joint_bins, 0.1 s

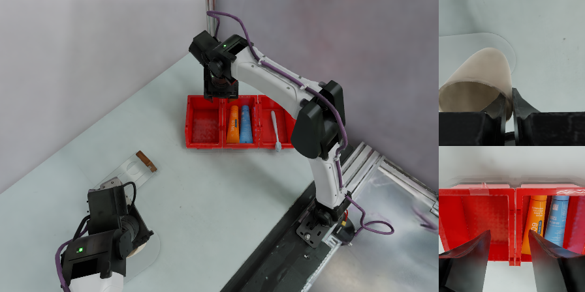R joints -2 124 117 -65 15 43, 470 -337 127, 30 -27 -91, -72 -69 -3, 48. L joints -34 107 92 -57 -7 -17, 333 97 132, 34 -8 -94, -26 -97 -1, 6. Camera 153 -18 764, 29 -28 -91, -72 -70 -1

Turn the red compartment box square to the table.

128 127 127 129 128 128 141 128 128 128 127 127 128 0
